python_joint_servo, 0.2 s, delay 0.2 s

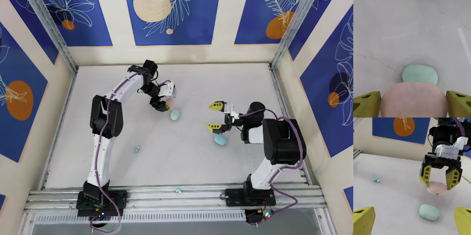R joints -2 98 28 67 -82 -14, 302 -149 166, 17 99 0, 97 -17 20, 76. L joints -21 135 118 -64 40 78, 421 25 99, -10 -64 -76, -98 19 -3, 60. Camera -179 -9 961, 52 0 -86, -2 -100 -1
right.servo_j([-0.032, 1.715, 0.495, 1.177, -1.432, -0.236])
right.gripper.move(0.076)
left.servo_j([-0.370, 2.349, 2.068, -1.110, 0.696, 1.356])
left.gripper.move(0.060)

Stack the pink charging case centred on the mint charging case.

right.gripper.move(0.077)
left.servo_j([-0.356, 2.348, 2.055, -1.128, 0.762, 1.371])
left.gripper.move(0.054)
